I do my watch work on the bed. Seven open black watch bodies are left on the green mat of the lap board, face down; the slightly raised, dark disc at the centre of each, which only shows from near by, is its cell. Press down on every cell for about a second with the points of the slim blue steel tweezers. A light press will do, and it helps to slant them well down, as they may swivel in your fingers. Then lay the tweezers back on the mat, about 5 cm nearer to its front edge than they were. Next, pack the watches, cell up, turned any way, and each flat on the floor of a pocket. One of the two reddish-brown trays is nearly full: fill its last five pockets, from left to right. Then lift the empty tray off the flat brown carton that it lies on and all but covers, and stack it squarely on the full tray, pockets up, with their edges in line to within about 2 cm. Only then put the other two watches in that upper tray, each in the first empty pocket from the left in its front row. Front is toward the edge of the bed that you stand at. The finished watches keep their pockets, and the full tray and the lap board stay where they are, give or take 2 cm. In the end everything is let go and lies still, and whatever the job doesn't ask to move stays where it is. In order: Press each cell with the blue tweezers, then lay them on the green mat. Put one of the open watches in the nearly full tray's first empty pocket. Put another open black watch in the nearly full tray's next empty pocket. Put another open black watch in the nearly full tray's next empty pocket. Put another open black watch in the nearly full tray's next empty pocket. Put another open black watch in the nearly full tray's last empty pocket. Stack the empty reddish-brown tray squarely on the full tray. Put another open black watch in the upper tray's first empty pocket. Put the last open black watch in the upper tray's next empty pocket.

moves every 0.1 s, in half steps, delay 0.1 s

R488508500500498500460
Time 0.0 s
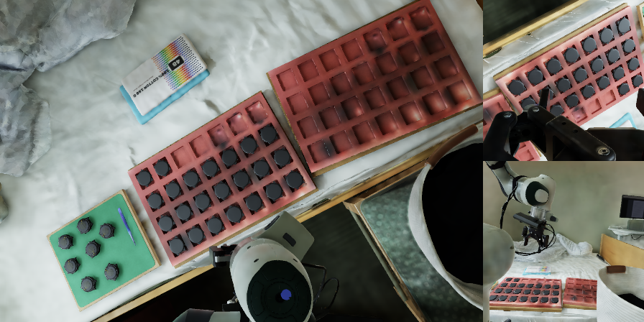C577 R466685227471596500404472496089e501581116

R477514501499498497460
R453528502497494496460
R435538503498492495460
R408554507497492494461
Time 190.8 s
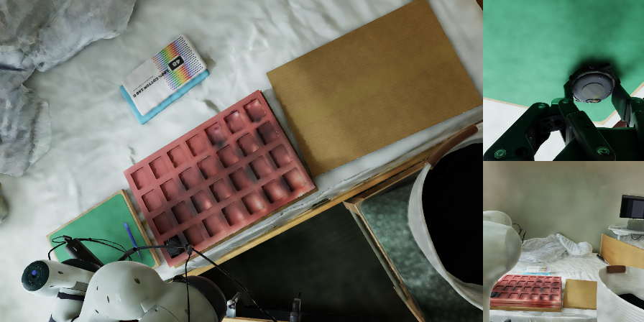C577 R316776180477593471577499437046e436662193

R498500499499500502460
hold
hold
hold
hold
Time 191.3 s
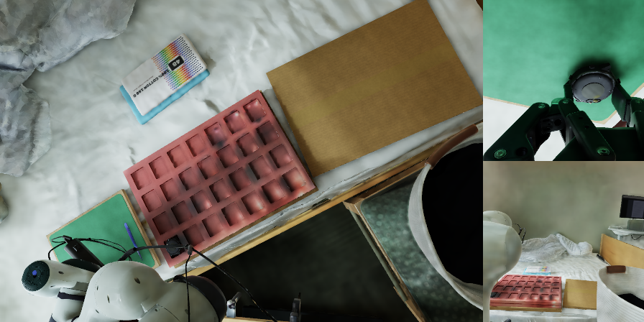C577 R316776180477593471577500437046e436662193

R503488499
R503474499
R504448500
R509424500
R526404507
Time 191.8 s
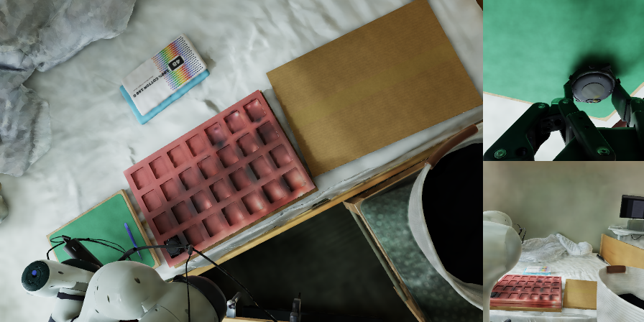C577 R314773180475592470577501436046e437660194

R548392512500496496490
R581404523502494492490
R608420532502492492490
R640444540501490489490
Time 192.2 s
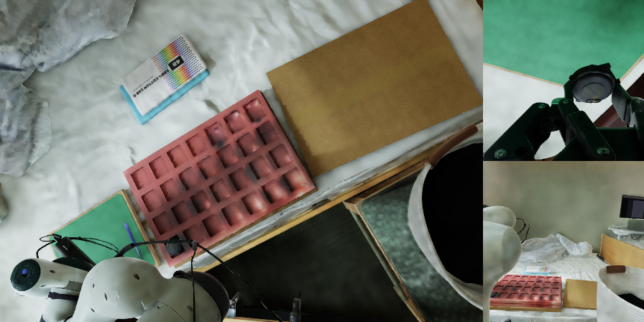C577 R317762184473591470578502437046e442653199

R659462543501486489490
R670472547502484492490
R675476547503484495490
R673476546503484495490
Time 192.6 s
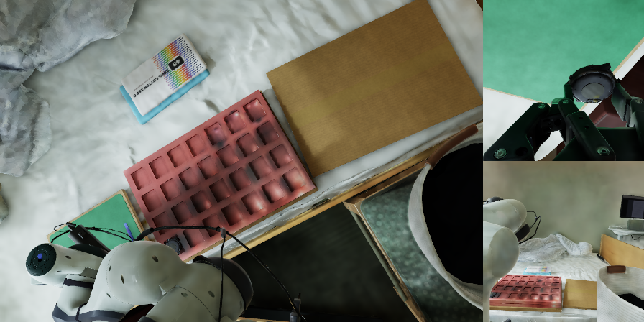C577 R336760193476592468581500441046e455645207

R671474546505484496490
R667474545506482497490
R665472544506482497490
R664472546506482497490
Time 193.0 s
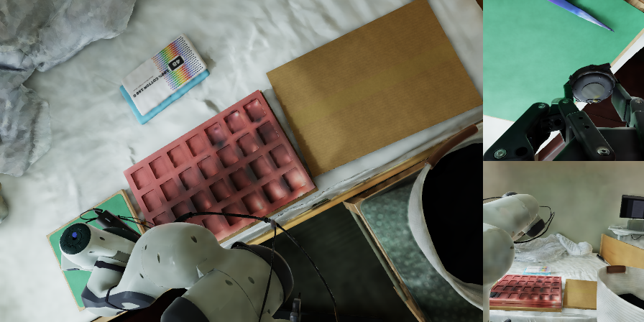C577 R357760202478591465584499445046e472639213

R664474546509482496490
R663474548509482496490e609428496
R664476546508480493490
R659476546508480493490
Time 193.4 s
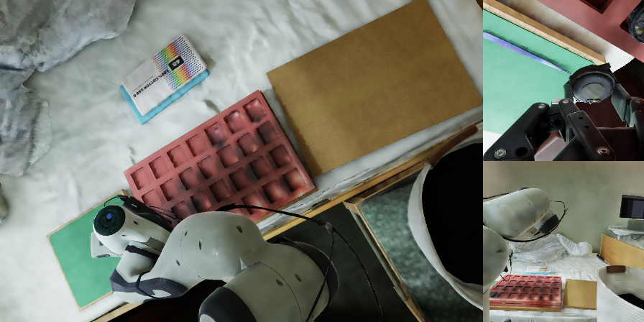C577 R378759211478591464587501450046e487634216

R657476542507480492490
R645476536507482492490
R631476531505484491490
R608482520505484491490
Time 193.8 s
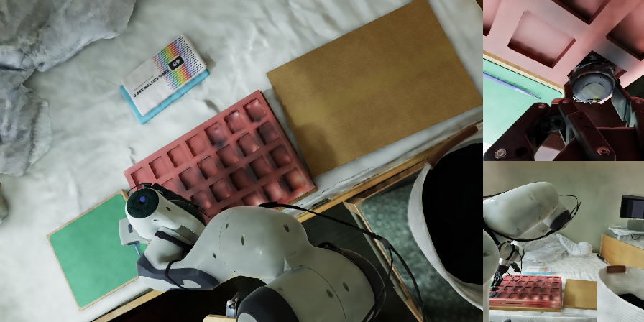C577 R396759219479591464589503454046e500631215

R589490512506486489490
R563502502506488489490
R548512496506488489490
R537510495506490489490
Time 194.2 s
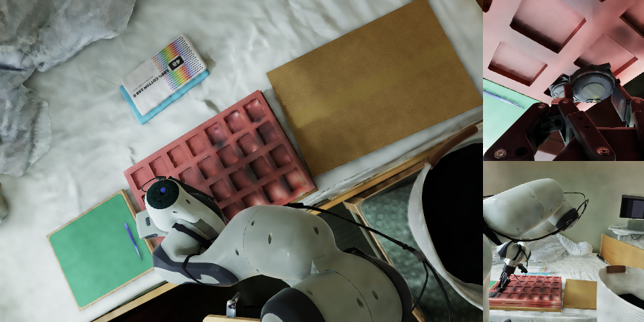C577 R404760221480591464590503456046e506630214

R530504496506490489490
R523498496505492491490
R521496495505492491490
R521496495505492491490
